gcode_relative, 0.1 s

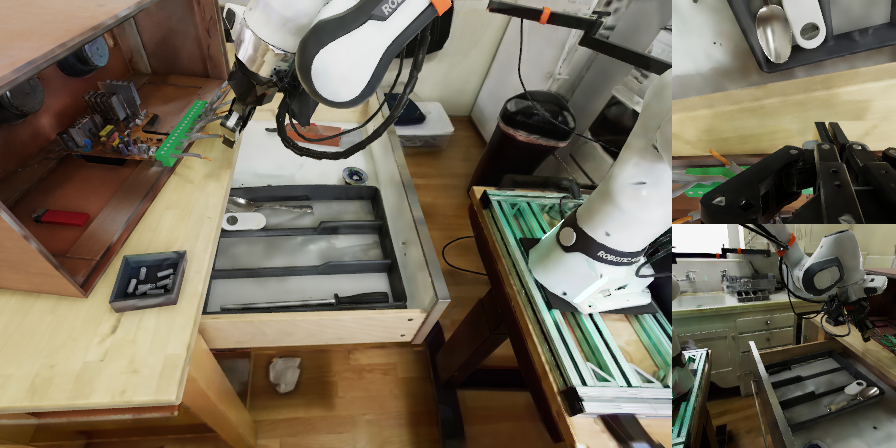R 676 -130 62, 46 -8 -88, 17 99 0, 6. Camera 494 381 414, -3 -67 -74, -100 -2 6

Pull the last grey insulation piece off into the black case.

G91 G1 X-0.9 Y0.2 Z0.2 A-0.2 B-0.1 C0.0 S0.1
